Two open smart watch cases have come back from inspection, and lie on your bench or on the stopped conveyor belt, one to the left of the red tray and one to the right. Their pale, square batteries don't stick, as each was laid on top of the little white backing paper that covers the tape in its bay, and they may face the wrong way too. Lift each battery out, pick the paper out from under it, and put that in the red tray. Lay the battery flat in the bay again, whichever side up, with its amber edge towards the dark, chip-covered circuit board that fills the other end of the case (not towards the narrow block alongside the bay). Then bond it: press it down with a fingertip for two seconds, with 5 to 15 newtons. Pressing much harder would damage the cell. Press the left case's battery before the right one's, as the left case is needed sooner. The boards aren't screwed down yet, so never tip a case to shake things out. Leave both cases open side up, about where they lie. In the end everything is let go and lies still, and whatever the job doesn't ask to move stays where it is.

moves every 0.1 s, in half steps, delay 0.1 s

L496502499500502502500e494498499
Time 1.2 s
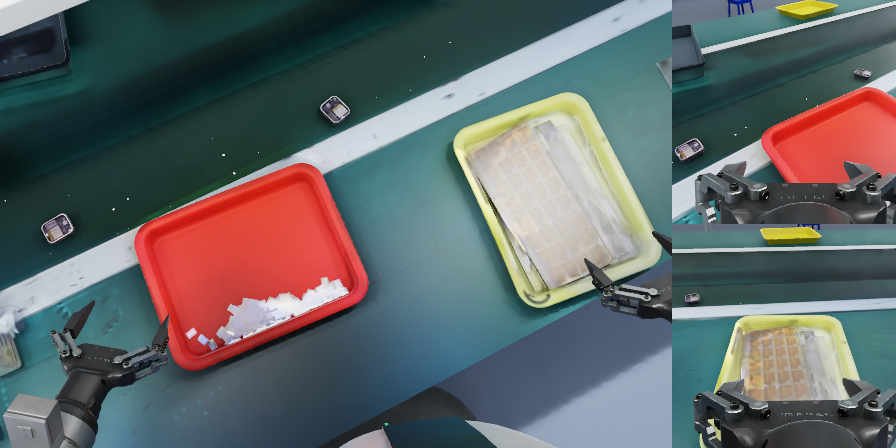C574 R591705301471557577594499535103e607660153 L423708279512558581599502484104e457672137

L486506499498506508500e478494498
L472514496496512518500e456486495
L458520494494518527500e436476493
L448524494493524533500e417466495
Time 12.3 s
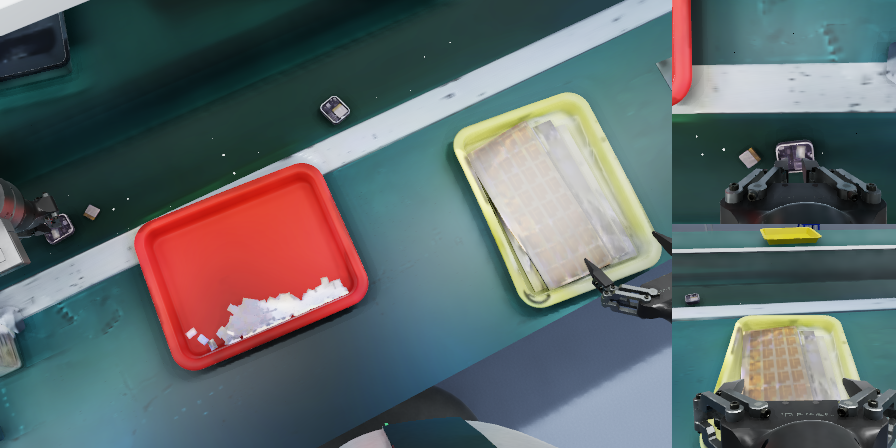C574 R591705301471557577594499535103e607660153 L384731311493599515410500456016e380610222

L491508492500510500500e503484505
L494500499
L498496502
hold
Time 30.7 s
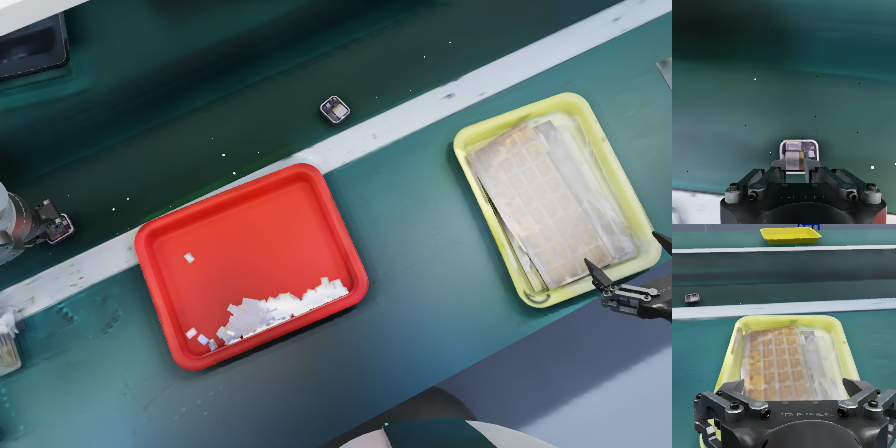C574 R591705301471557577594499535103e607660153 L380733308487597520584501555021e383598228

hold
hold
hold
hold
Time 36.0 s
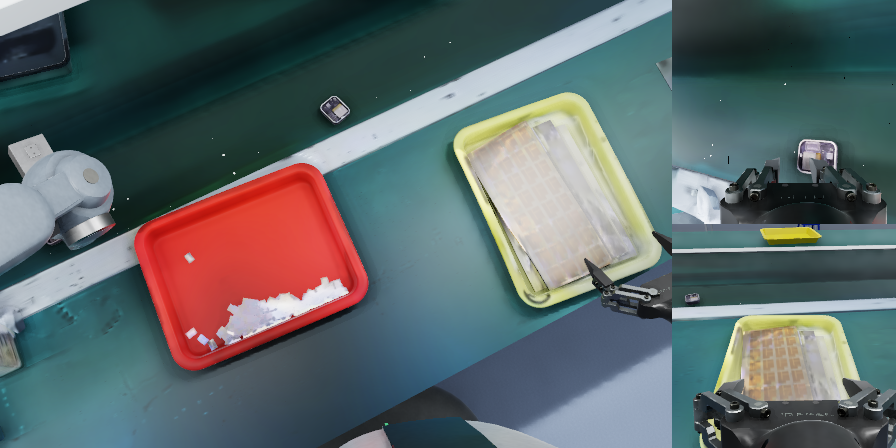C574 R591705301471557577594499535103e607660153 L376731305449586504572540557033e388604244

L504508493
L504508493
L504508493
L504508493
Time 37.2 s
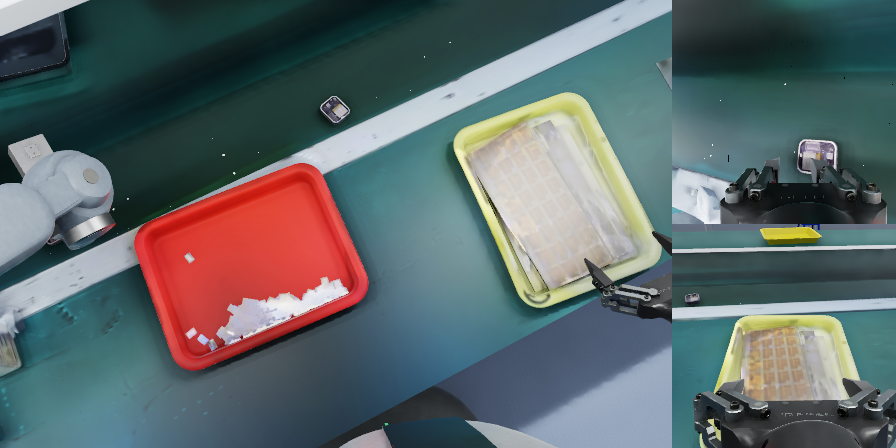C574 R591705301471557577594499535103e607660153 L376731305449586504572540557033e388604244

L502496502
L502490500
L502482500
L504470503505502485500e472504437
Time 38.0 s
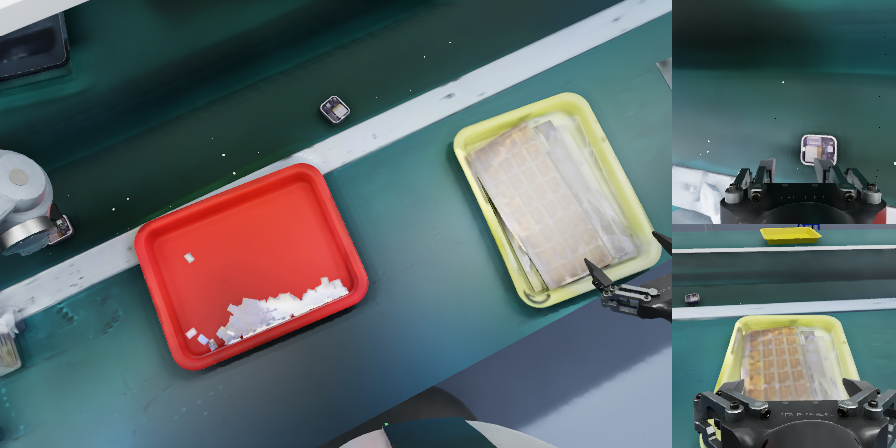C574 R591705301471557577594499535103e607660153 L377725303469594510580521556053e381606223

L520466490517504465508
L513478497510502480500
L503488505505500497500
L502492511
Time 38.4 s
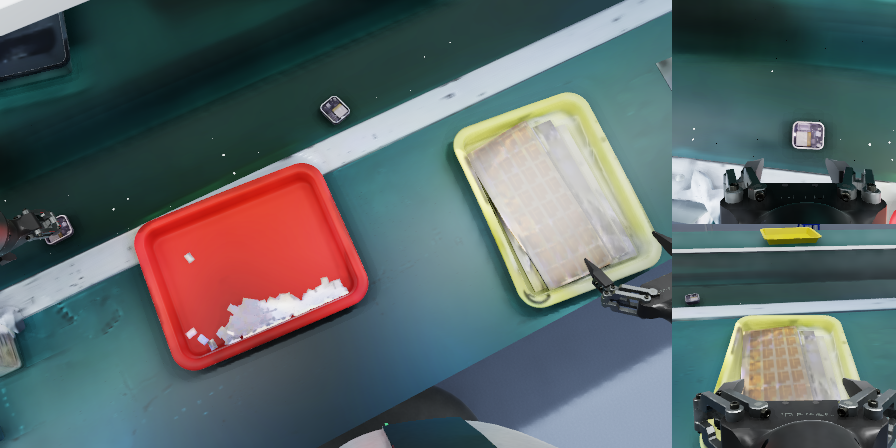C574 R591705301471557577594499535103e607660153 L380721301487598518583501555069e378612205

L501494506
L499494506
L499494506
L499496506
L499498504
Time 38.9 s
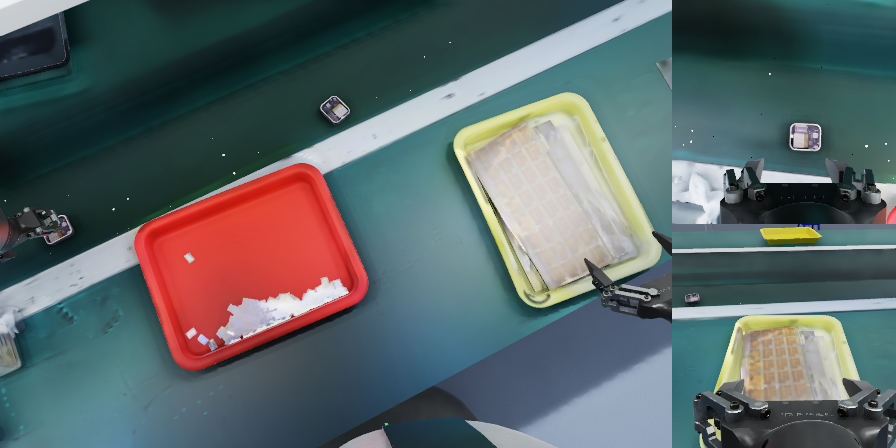C574 R591705301471557577594499535103e607660153 L381720301487597519583501555069e378612205

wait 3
R500502500e504500501
R502506500498498500500e511496504
R502512500496494499500e527492510
R506518501495490497500e540486516
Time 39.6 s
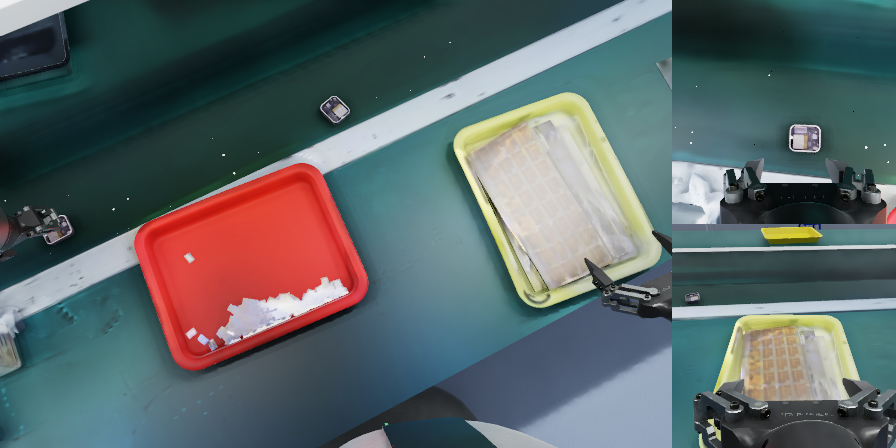C574 R591706302471558576593499536103e609660154 L381720302486597519583501555069e378612206

R510524502493488494500e551480523
R514528503491488494500e560476528
R516532503491486494500e568470536
R517534506489482494500e574464546
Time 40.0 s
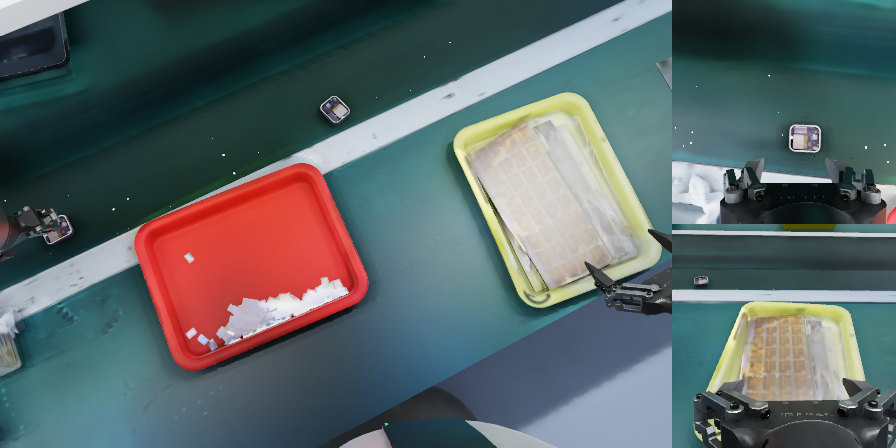C574 R593710302466562571590498545103e619656159 L381720302486597519583501555069e378612206

R521536506486480491500e580460557
R526536511486480489500e583454566
R529534516486480489500e581448576
R531532521486480489500e578442587
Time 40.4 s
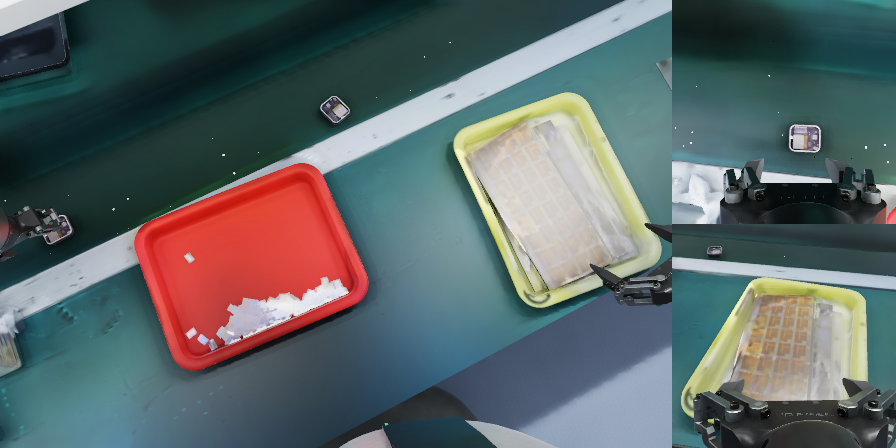C574 R596717305460570559582498557103e636647172 L381720302486597519583501555069e378612206

R531528527486478487500e574438599
R532526535484478487500e567436612
R532520545485478485500e558432624
R526516552487476483500e547430632
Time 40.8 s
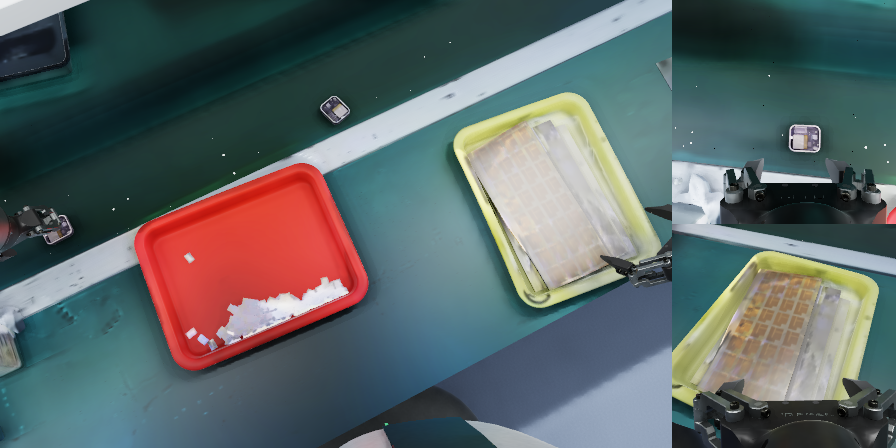C574 R601722311458579544571498570103e650634194 L381720302486597519583501555069e378612206

R519510559487476483500e531430639
R511506568487476483500e517430644
R501502576489476483500e500432649
R489498582491476484500e484434650
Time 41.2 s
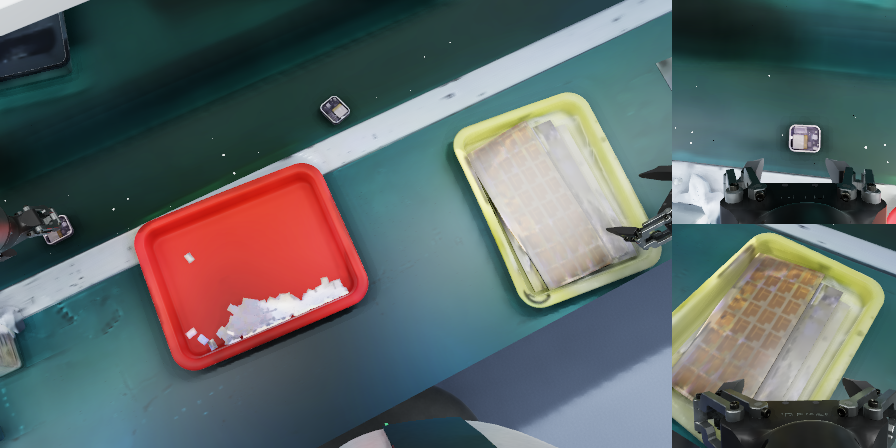C574 R603723324461587529557498582103e656620223 L381720302486597519583501555069e378612206

R473494584493476484500e468442649
R462492588495476483500e452444645
R444486593497476483500e436448644
R427488589497476485500e423456637
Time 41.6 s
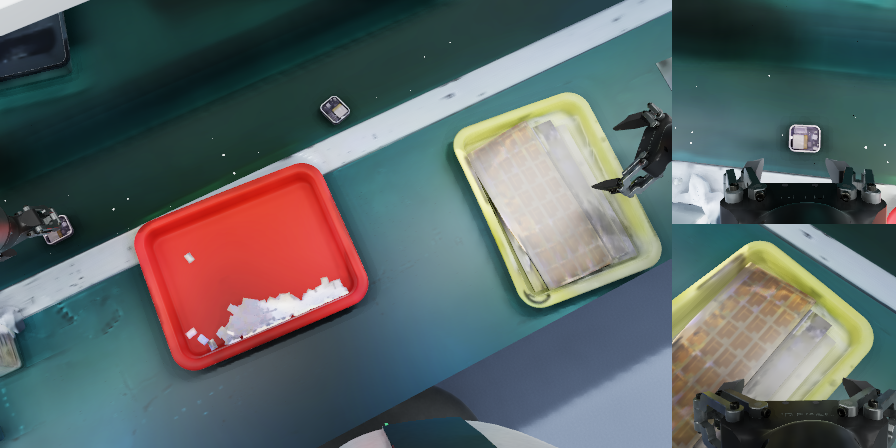C574 R595721341467593519541496591103e648607254 L381720302486597519583501555069e378612206

R414490582497476487500e410464629
R399490577498474489500e400470618
R385488573500474492500e393476607
R375492562502476492500e387482593
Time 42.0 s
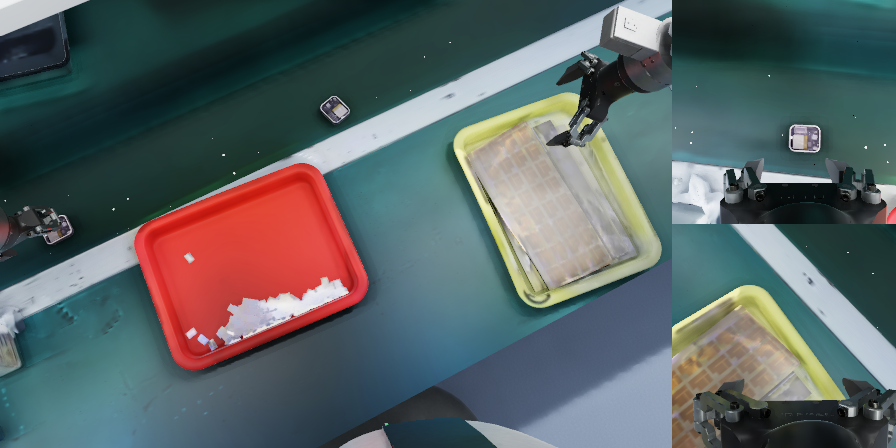C574 R571718359472596510520496598103e626599282 L381720302486597519583501555069e378612206

R369494553502478492500e384488580
R363494539501478494500e384494570
R361496529501478496500e386498556
R361496519500478498500e388500547
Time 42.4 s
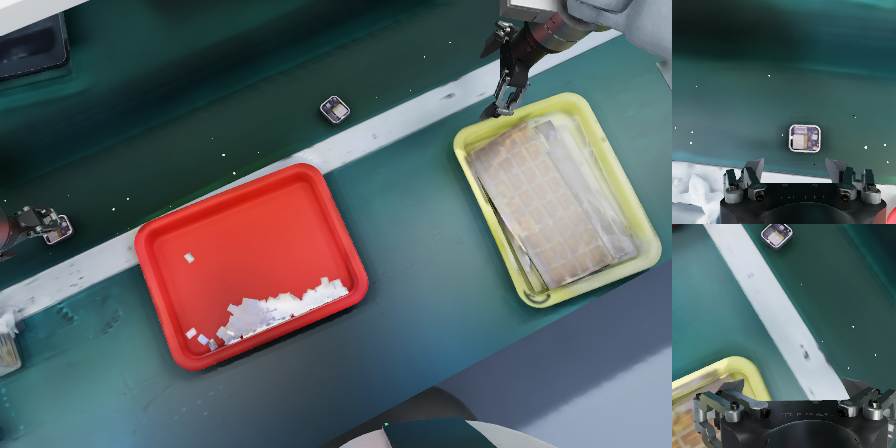C574 R546717367475597507505494600103e606597296 L381720302486597519583501555069e378612206

R367498512502480498500e395504536
R379498504502482498500e405504526
R387500495500484500500e414506519
R398500491500486500500e424508513
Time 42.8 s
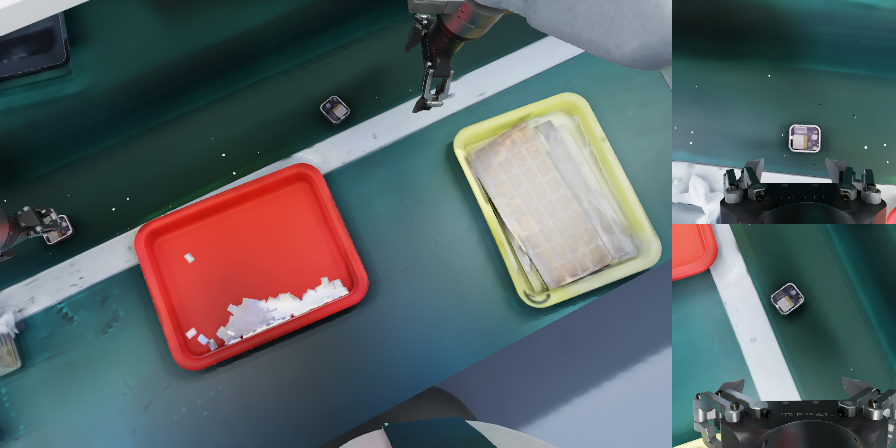C574 R519716368475597504491494599103e585597303 L381720302486597519583501555069e378612206

R414502491502488500500e437506508
R431500490502490502500e452504505
R453500492500494500500e465504503
R476502495e479504502
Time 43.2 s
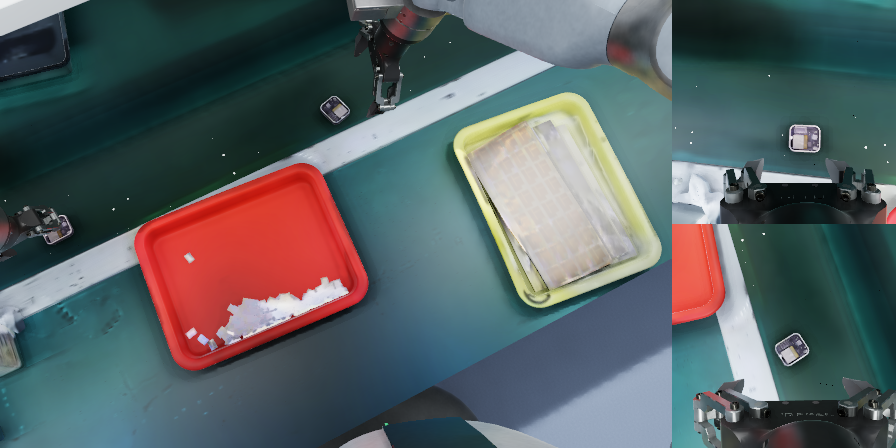C574 R502716366474597502483493598103e573598305 L381720302486597519583501555069e378612206

R490502498e492502500
hold
hold
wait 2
R492510500501486494460
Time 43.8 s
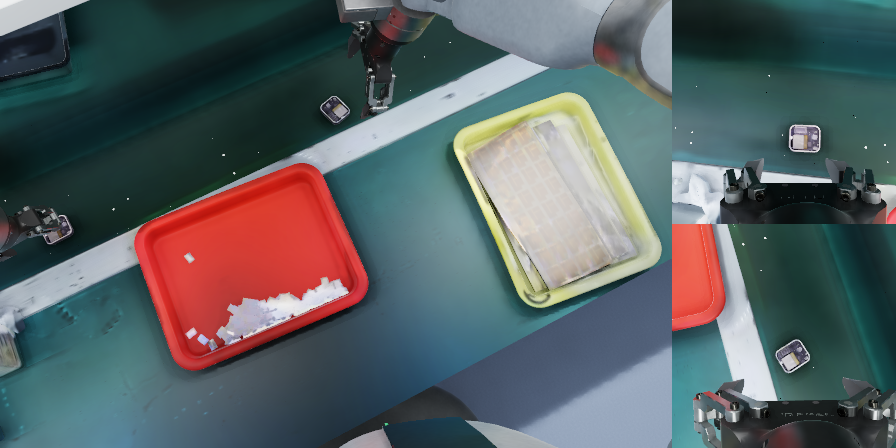C574 R500716365475597502482494598103e570599305 L381720302486597519583501555069e378612206

R488518500504472489460
R485524501505466485460
R489526504506466483460e458534504
R489526506509466486460e467536503
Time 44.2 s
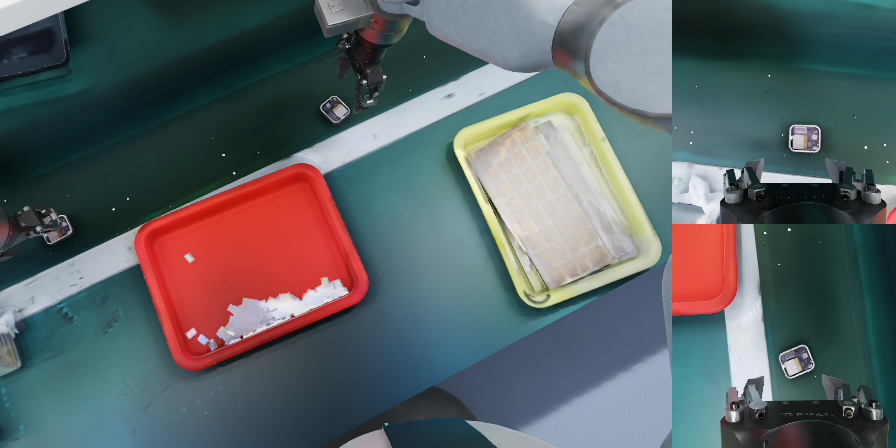C574 R498720365483599500462494592057e562602305 L381720302486597519583501555069e378612206

R482524500508468489472
R488524500509468487487
R492524500509470487500
R494518499504480493500e503538505
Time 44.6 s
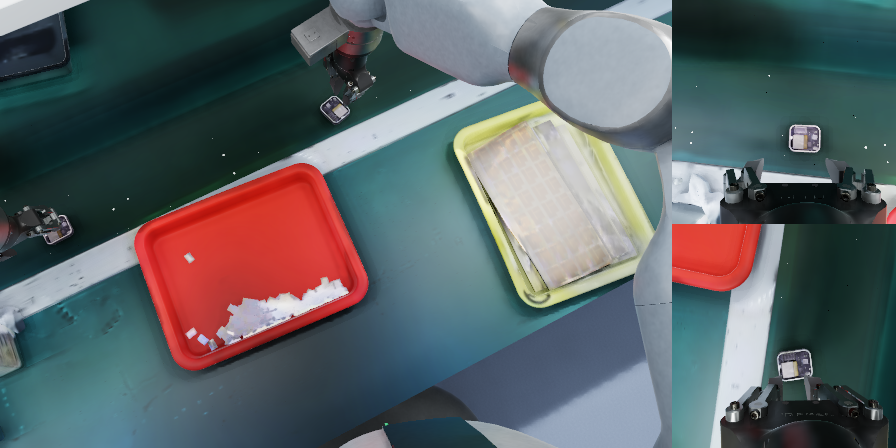C574 R496725366493600504440492580023e556608305 L381720302486597519583501555069e378612206

R493514496500492498500
R498514502502498500500
R504514503502498498500
R504514499500496498500e510524502
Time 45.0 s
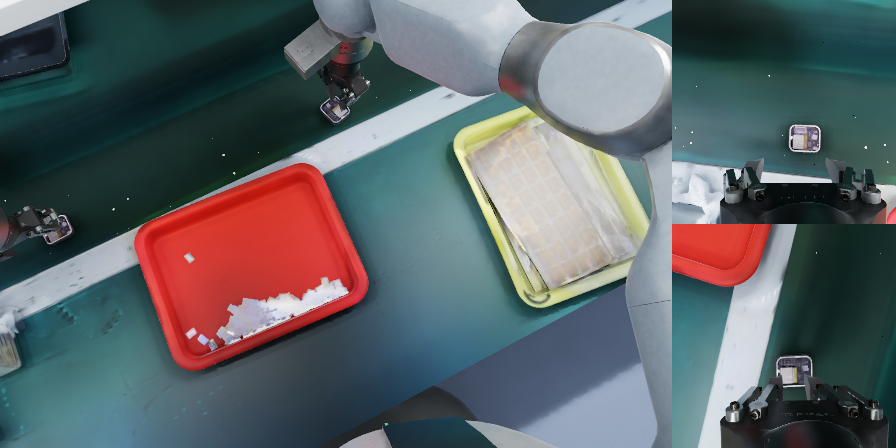C574 R494728366495600506435492575023e556613305 L381720302486597519583501555069e378612206

R500514498e510528502
R500512500500500500500
R504506503
hold
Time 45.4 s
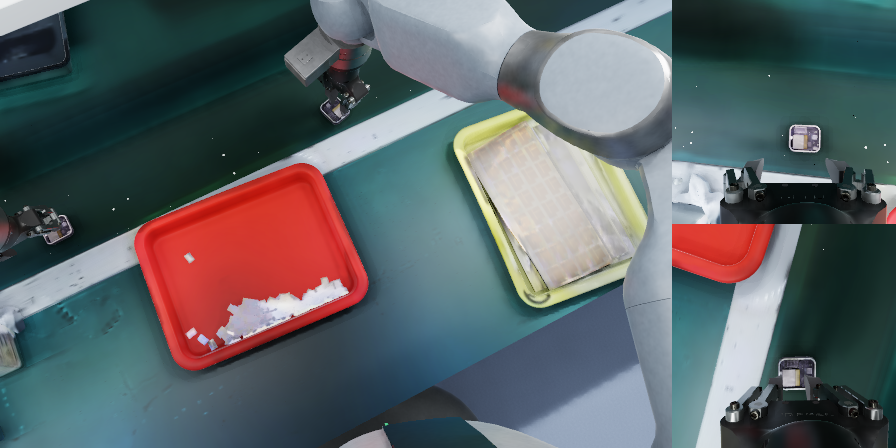C574 R494731365496600506433493574023e556616306 L381720302486597519583501555069e378612206

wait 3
R502502500
R502504500
R502506500
R502506500e510522502
R500504500e512524500
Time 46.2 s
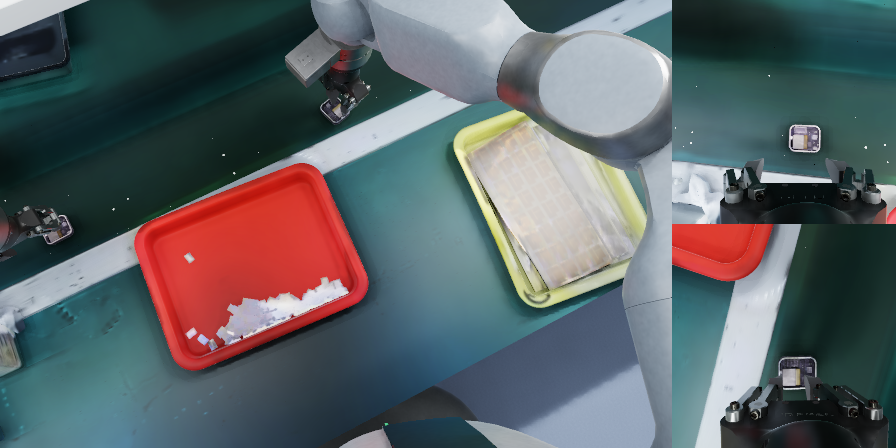C574 R495732366496600507433493574023e557617306 L381720302486597519583501555069e378612206

R496504497
R500502500
R502502500
R502504500
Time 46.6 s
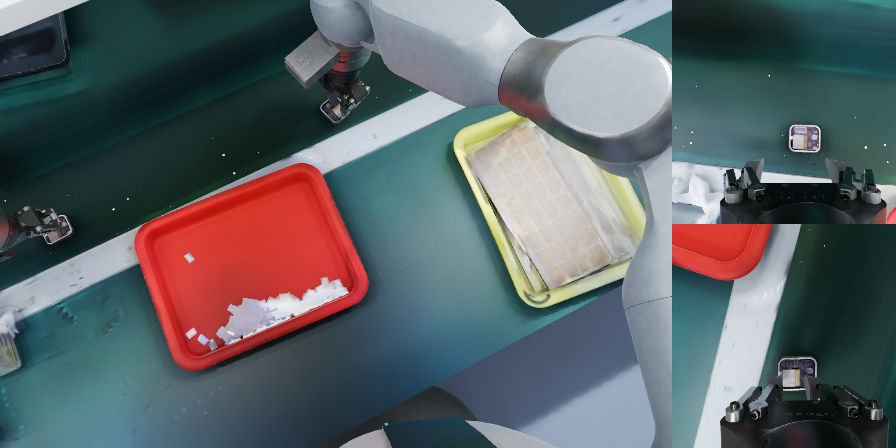C574 R495732366496600506433493574023e558620306 L381720302486597519583501555069e378612206

Re508516500
Re508516500
R498500498498500502492
R500500500500500500492
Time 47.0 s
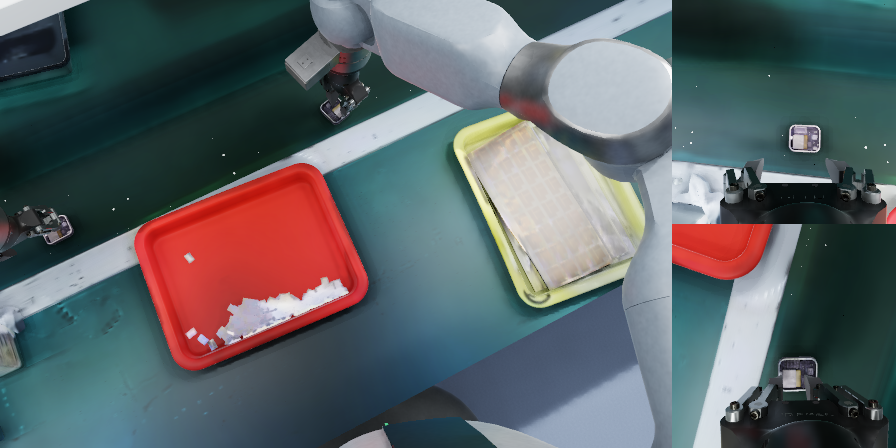C574 R495733365496600506433493574022e559622306 L381720302486597519583501555069e378612206

R500500500500500500495
hold
hold
hold
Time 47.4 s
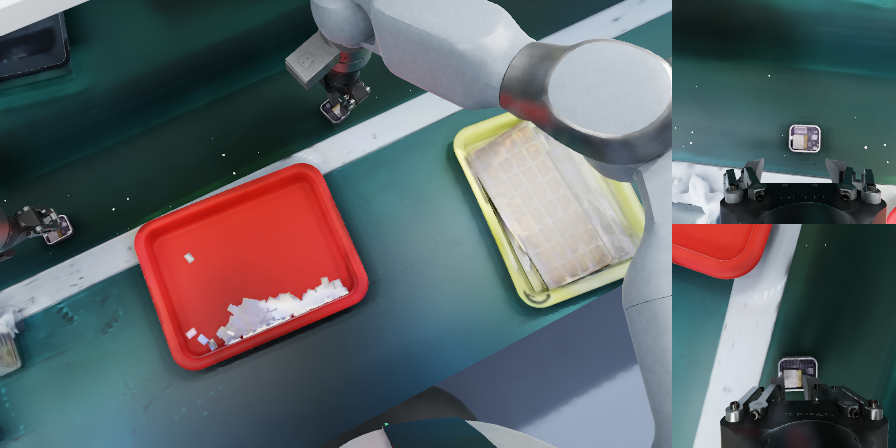C574 R495733366496600506433493574020e559622306 L381720302486597519583501555069e378612206

R500500500500500500506
hold
R500498500
R500496500
R500490500
R502482502
R513476507
R522472511e528494504
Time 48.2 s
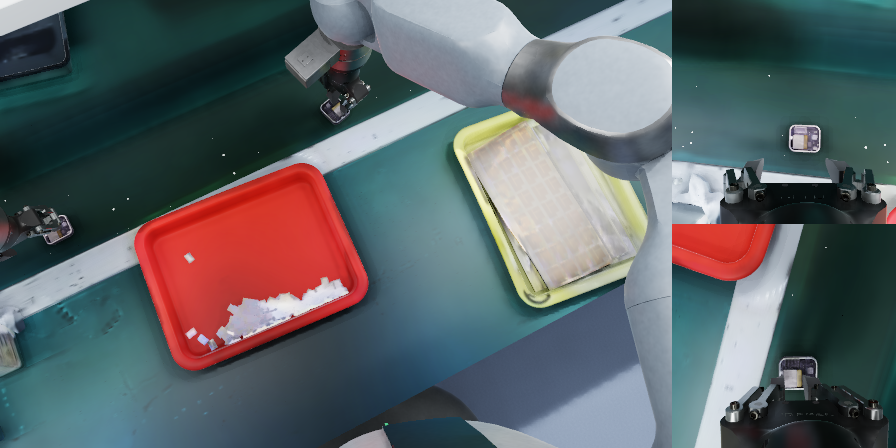C574 R495731365496600506433493573020e560621306 L381720302486597519583501555069e378612206

R540484516498500500500e528504502
R542498517496502499500
R543506517497502495500
R532504515
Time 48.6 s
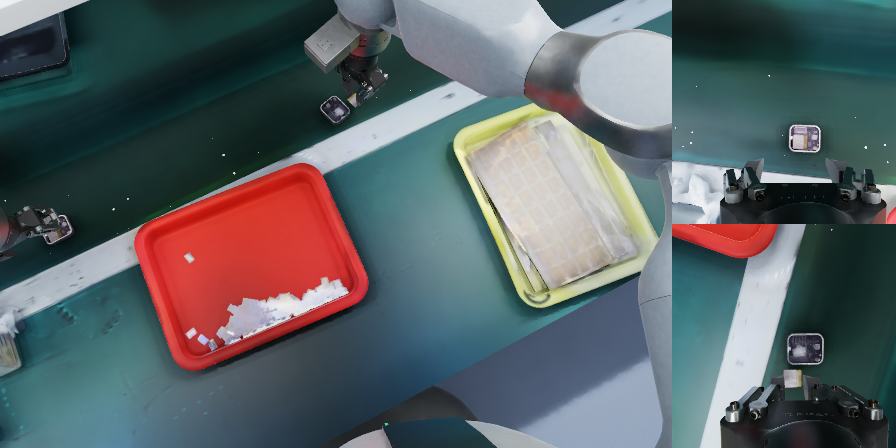C574 R502728368497600504433495574020e564621306 L381720302486597519583501555069e378612206

R520514510498500498500
R513522505
R510522502498502498500
R506516501
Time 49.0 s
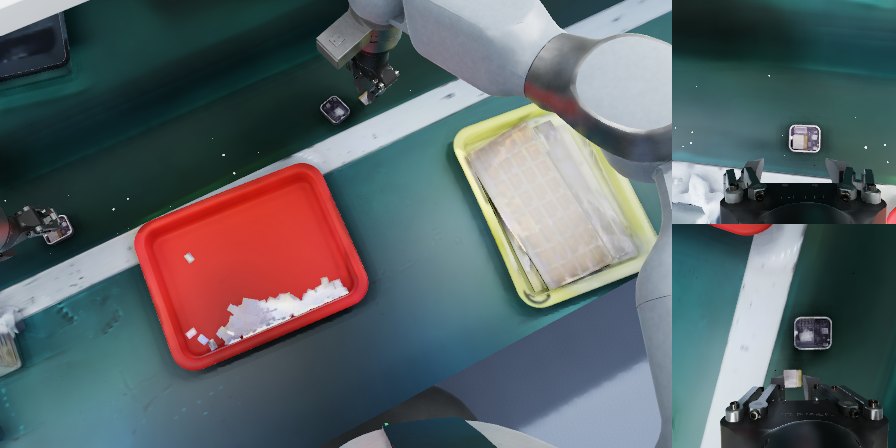C574 R506731370498600503433497574020e564623306 L381720302486597519583501555069e378612206

R505514503
R505512503498500498500
R502514500
R500514500
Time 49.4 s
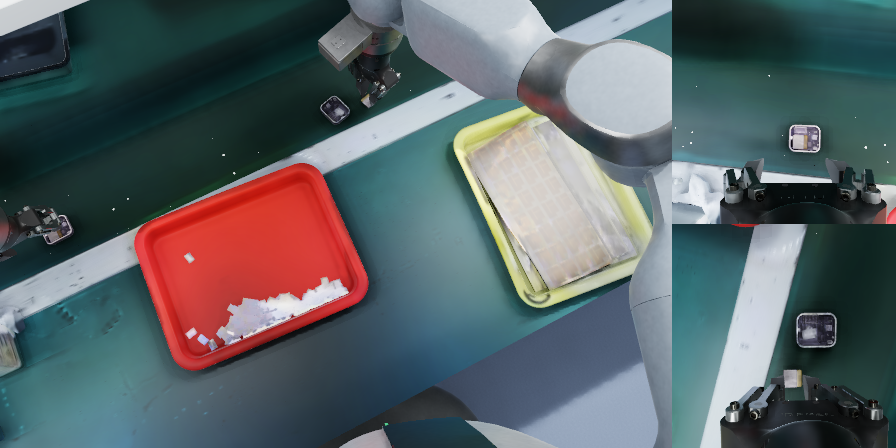C574 R507733370499600502433498574020e562625306 L381720302486597519583501555069e378612206

R502514500
R500508502
hold
hold
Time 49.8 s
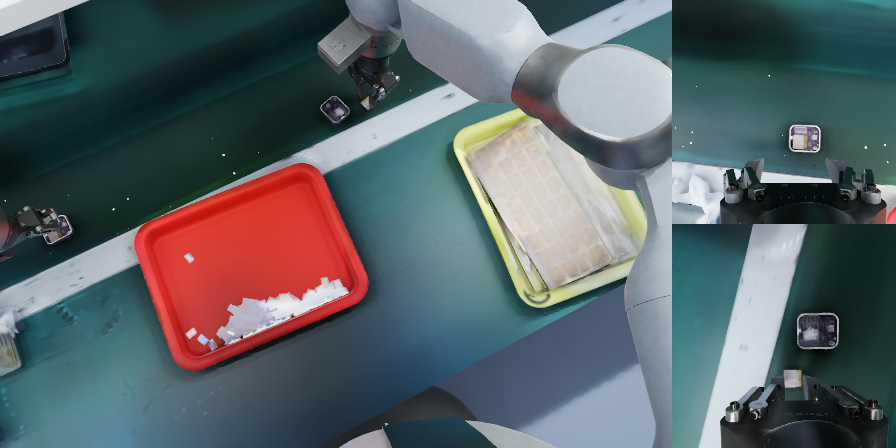C574 R507735370499600502433498574020e561626306 L381720302486597519583501555069e378612206

hold
hold
R500500500500500500514
R500500500500500500509
R500494500500500500506
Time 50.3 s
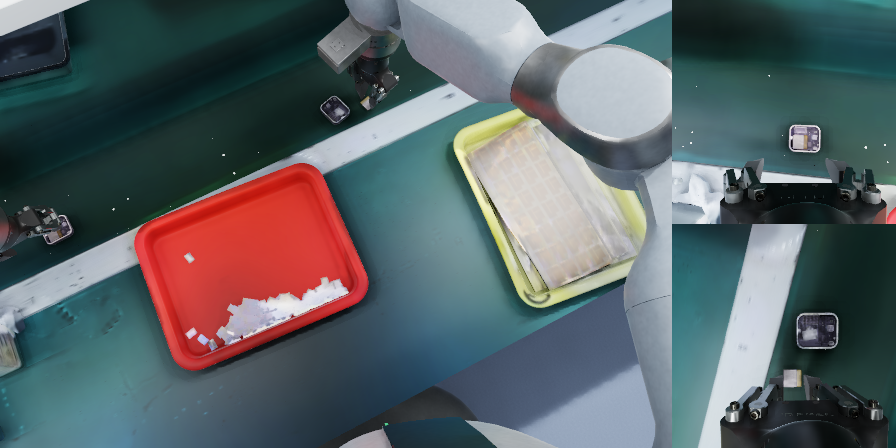C574 R507735370500600502433498574025e561626306 L381720302486597519583501555069e378612206

R500488500
R500482500497514504500
R502480500495530505500
R502480502496536507500
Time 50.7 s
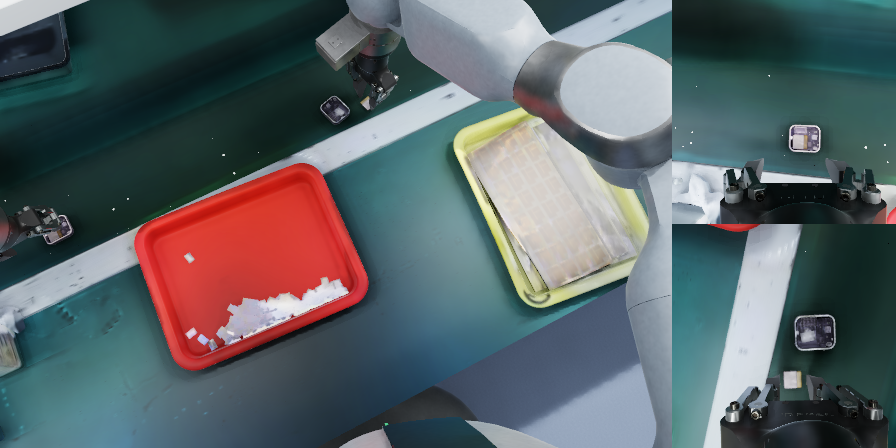C574 R507734370499600501438499579029e562625306 L381720302486597519583501555069e378612206

R497480504496536509500
R494482499496534509486
R490484498496534509486
R487488495496534509490
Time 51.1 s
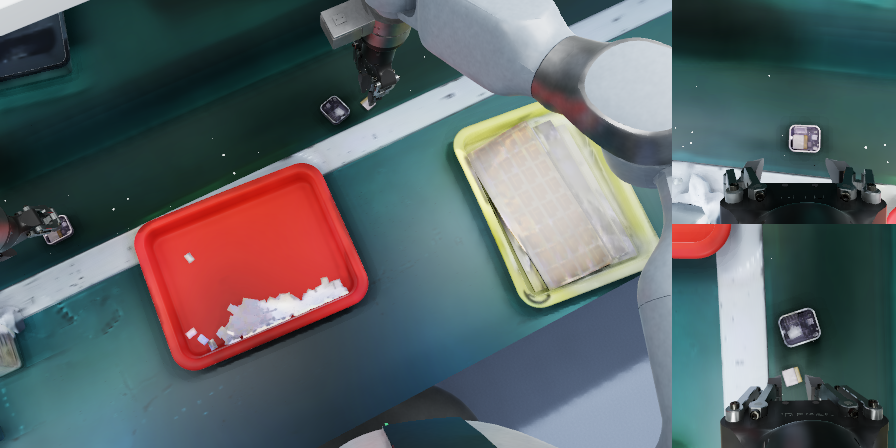C574 R506731370493600499461498592022e566625306 L381720302486597519583501555069e378612206

R485492495498536510500
R484496491498534510500
R484498487496532509500
R484498489498534510500
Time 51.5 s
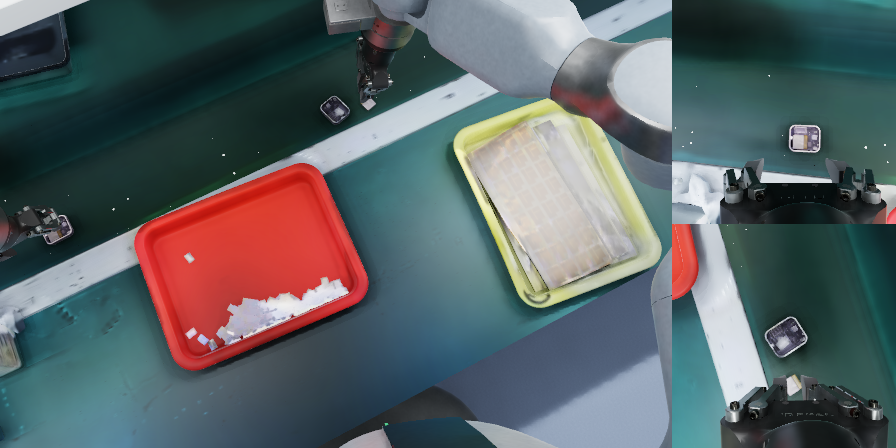C574 R504729369487599500486498599016e572626306 L381720302486597519583501555069e378612206

R484498491498534510500e527496499
R484500489498534510500e527494499
R489498494501534506500
R487496491500534508500
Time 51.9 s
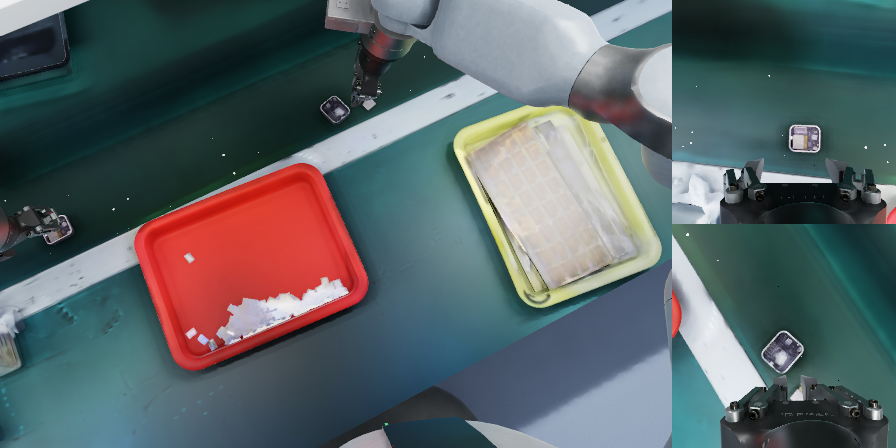C574 R500730367480598504513499599016e576625306 L381720302486597519583501555069e378612206

R493496494503532505500
R495498495505530505500
R490498490503530505500
R492502488501532506500e504474499
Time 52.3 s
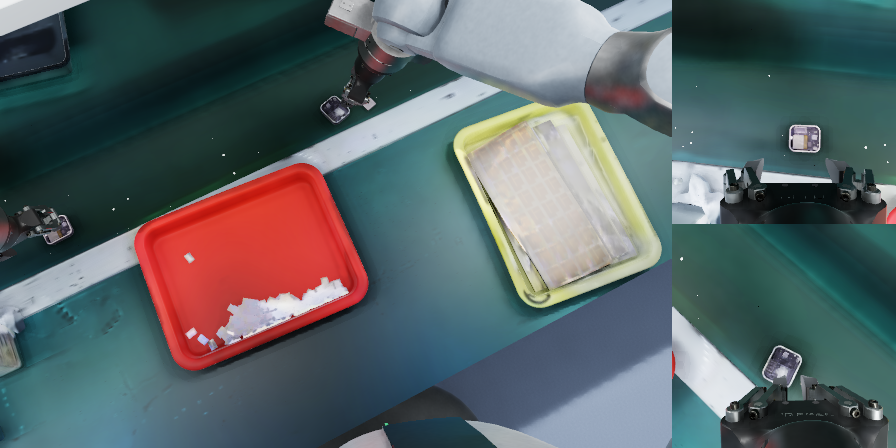C574 R497730367476596512538499592016e577615306 L381720302486597519583501555069e378612206

R493500493503530505500
R494502491503518505500
R494504491501516504500
R493510493501522504500e492482500
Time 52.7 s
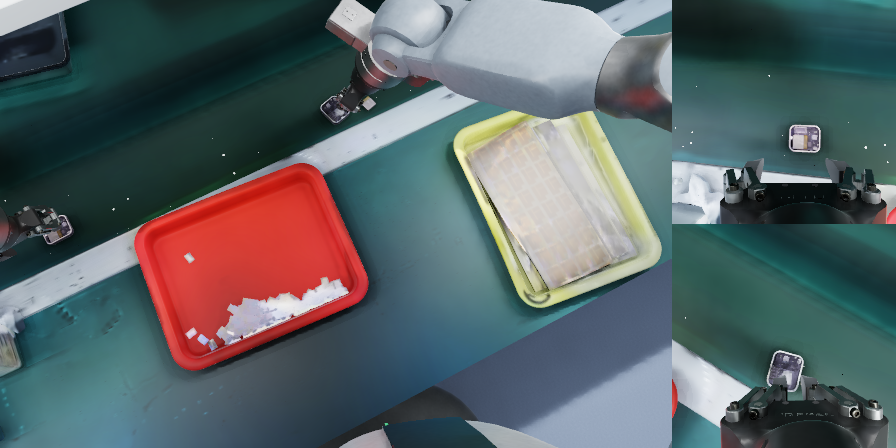C574 R496730366476595520557498582016e579613306 L381720302486597519583501555069e378612206

R491510492501518506500e484474501
hold
hold
R500496500
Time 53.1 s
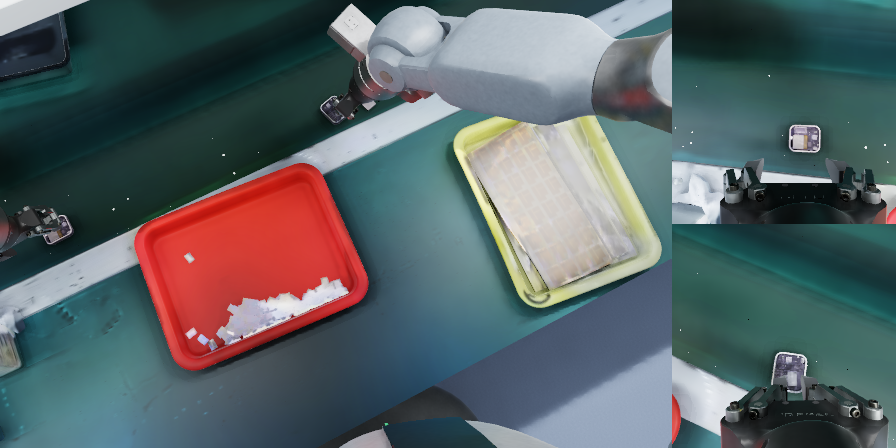C574 R495732365475594522563499578016e577611306 L381720302486597519583501555069e378612206

R500496500
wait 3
R502502500
R502504502
R500508500e482488500
R500510500e477486501
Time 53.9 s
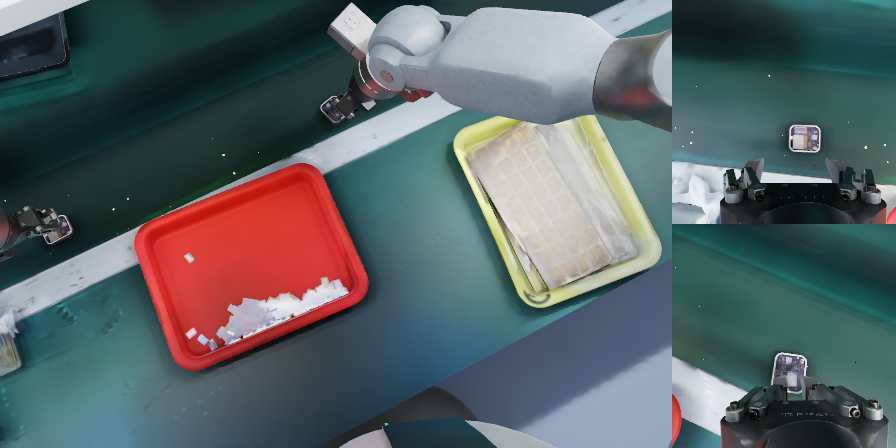C574 R495732365475594522563499577016e577610306 L381720302486597519583501555069e378612206

R500508500
R499506504
R498506502
R496510497
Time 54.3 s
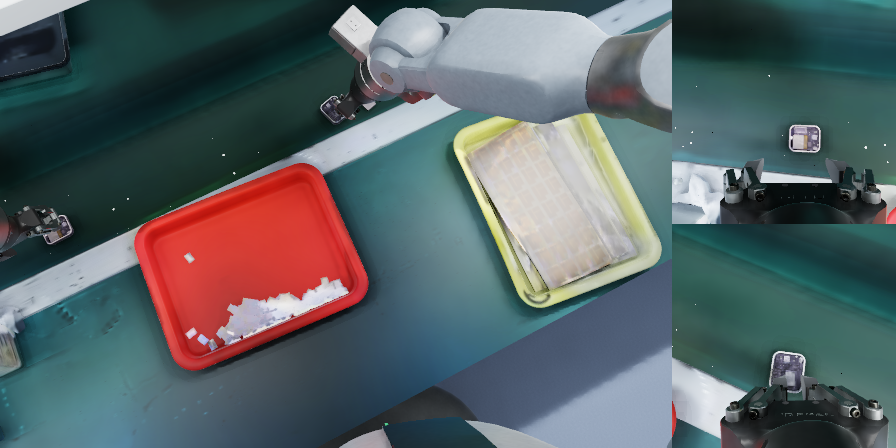C574 R496733366475594522563499577016e575609306 L381720302486597519583501555069e378612206

R498508498e484492501
R498506498e482488500
R500504498500500498493
R500502498500500498493
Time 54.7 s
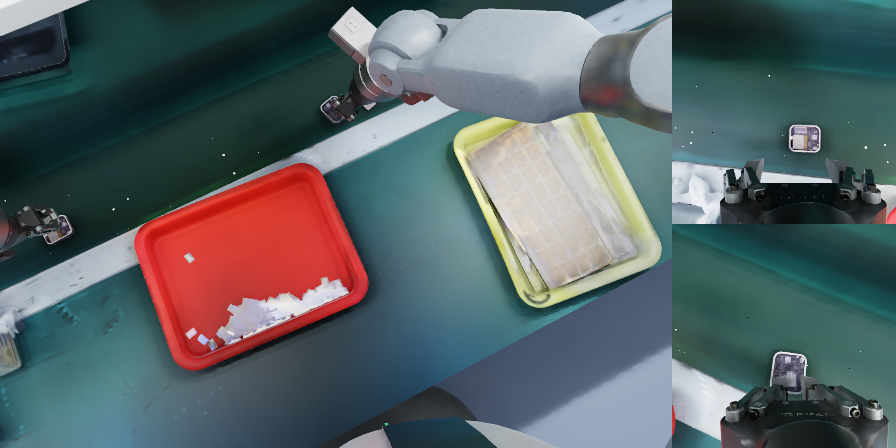C574 R495734366475594522564499577014e573608306 L381720302486597519583501555069e378612206

R498502498500500500495
R497502495
R496502497
hold
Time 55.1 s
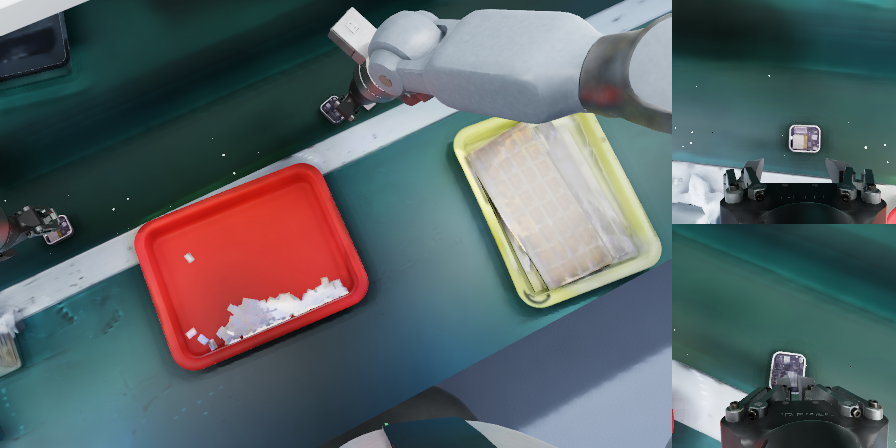C574 R495734365475594523564499577009e573607306 L381720302486597519583501555069e378612206

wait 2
R500500498
R500498498
R500488498
R500480498
R494474489500494500500
R488470477500490500500e495466495
R480466459500484500500e495456493
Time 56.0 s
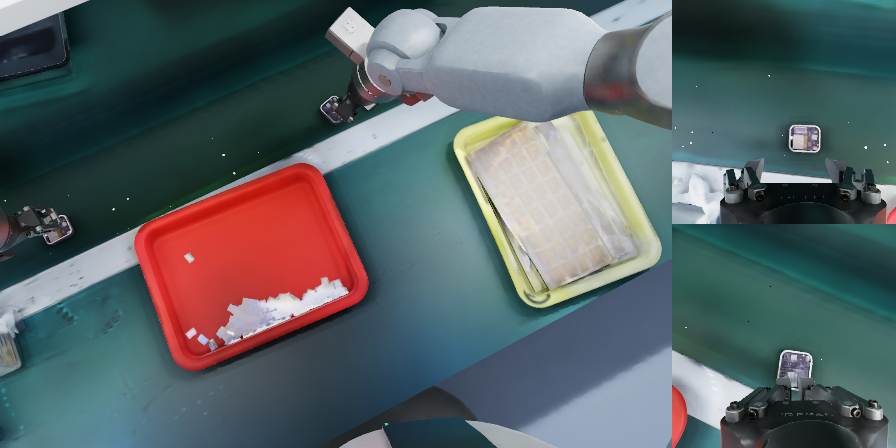C574 R494731363474594521562499579009e573605306 L381720302486597519583501555069e378612206

R478464449502480498500
R482472458502484500500
R483474456500484500500
R479470451500482500500
